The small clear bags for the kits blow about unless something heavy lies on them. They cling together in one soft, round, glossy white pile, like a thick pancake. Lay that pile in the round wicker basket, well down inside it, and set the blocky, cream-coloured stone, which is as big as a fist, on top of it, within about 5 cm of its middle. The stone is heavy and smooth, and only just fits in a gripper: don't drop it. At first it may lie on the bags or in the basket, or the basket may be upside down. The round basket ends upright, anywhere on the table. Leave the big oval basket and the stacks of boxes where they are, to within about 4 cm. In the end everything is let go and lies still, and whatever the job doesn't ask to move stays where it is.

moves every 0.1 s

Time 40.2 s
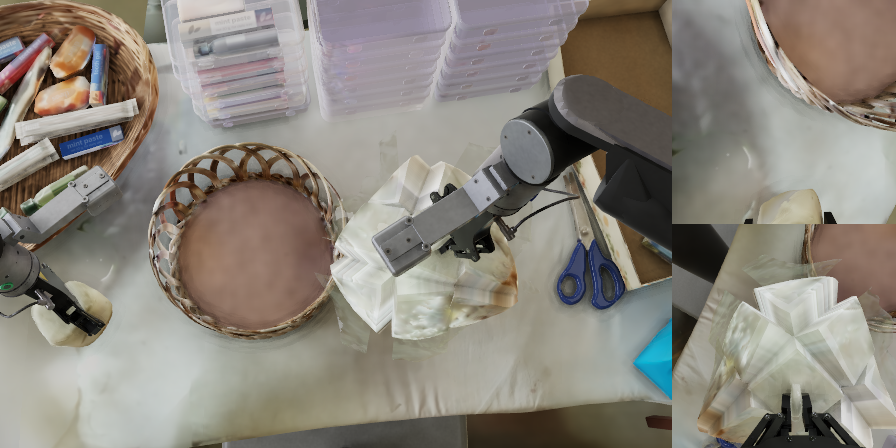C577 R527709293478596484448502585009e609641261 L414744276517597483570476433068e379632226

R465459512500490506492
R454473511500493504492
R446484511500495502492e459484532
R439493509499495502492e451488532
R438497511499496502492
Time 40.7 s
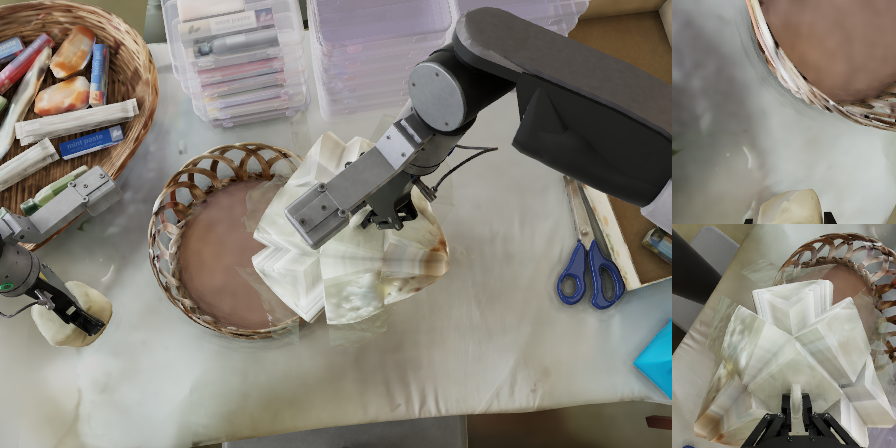C577 R502699298474594479438501579009e591632275 L414744276517597483570476433068e379632226

R436499510499496502492
R435500509498496502492
R445508506497496504492e450498514
R456516505497497505492e460500508
R479532507496499505492
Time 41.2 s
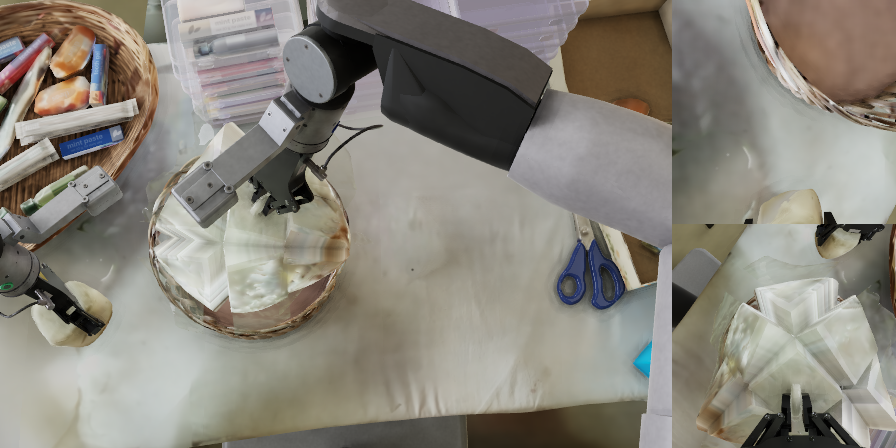C577 R476703302470592474434499575009e568633282 L414744276517597483570476433068e379632226

R490543504494500507492
R500554501492501507492
R502554500492501508492
R499549497493501507492
R495543494494501505492e487523496
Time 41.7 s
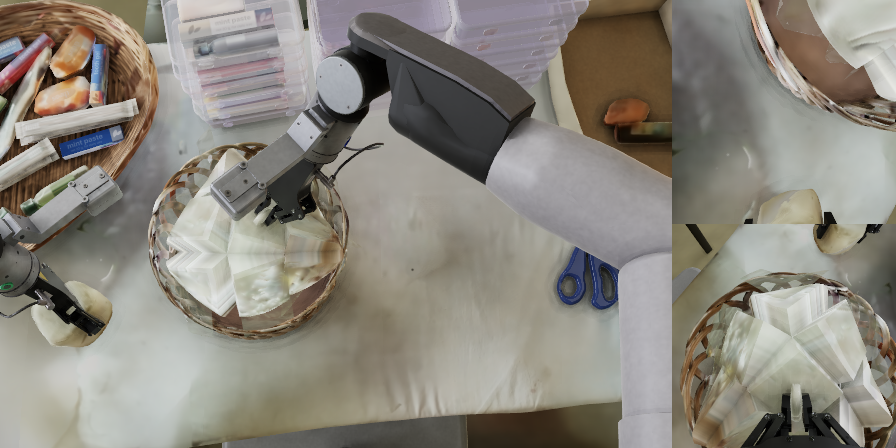C577 R475726303458583464434499575009e564648281 L414744276517597483570476433068e379632226

R486531487496500503492e484513498
R481523483
R481517483504500495492
R485516485508500490492
R487510487512498486492
